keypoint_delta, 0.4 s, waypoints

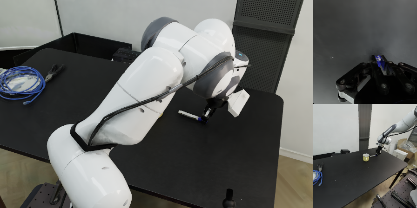R 199 901 972, -22 97 11, -50 -2 -87, 17. Camera 922, 0 64 77, 100 0 0

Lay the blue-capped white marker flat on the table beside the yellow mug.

R500500503490498489507499519
